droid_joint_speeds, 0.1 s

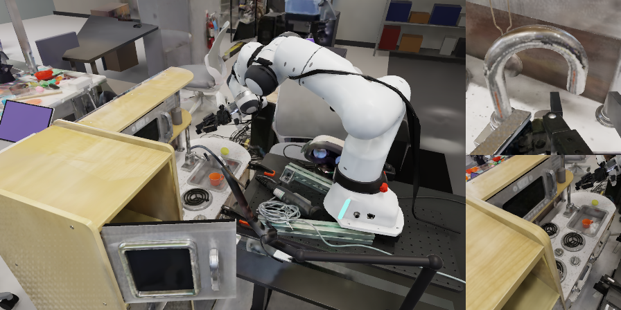R joints -15 73 -32 -78 116 106 45, 706 -312 156, 78 46 -41, 51 -86 0, 43. Camera 47 764 857, 34 -76 -56, -91 -41 0

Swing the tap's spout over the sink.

[0.02, 0.27, 0.09, 0.48, 0.06, 0.22, 0.18, 0.52]
